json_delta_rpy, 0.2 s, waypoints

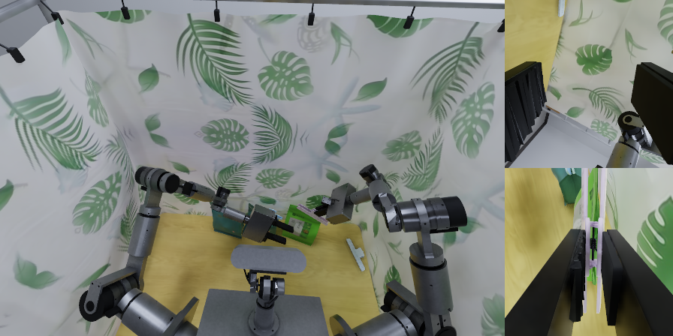R 422 -224 252, 19 47 -86, 95 -31 3, 11. L 317 -88 232, -18 -94 -28, 33 -33 89, 58. Camera -109 22 1135, 65 4 -76, 7 -100 1

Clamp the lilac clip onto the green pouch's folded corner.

{"right": {"position": {"x": 0.7, "y": 0.7, "z": -4.8}, "rotation": {"roll": 0.2, "pitch": -0.1, "yaw": -0.5}, "grip": 0.07}, "left": {"position": {"x": -0.5, "y": -0.8, "z": -0.2}, "rotation": {"roll": 0.3, "pitch": 0.1, "yaw": -0.1}, "grip": 0.80}}
